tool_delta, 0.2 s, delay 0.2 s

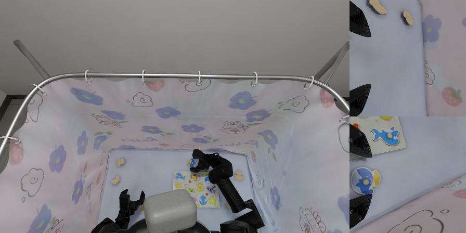R 113 1286 353, -50 85 18, 33 -1 94, 70. L -252 1256 177, 9 64 76, 99 0 -12, 88. Camera 1343, 0 87 49, 100 0 0

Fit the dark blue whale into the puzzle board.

R485506512497501508501 L500500500
